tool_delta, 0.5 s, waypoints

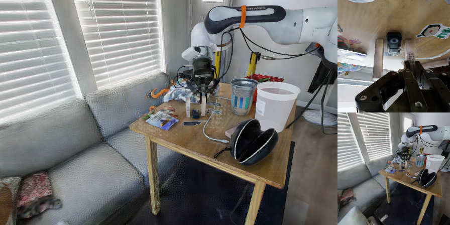R 117 284 615, -7 69 -72, 100 -1 -10, 14. Camera 345, -3 47 88, 100 6 0

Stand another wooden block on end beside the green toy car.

R504500503500503501520
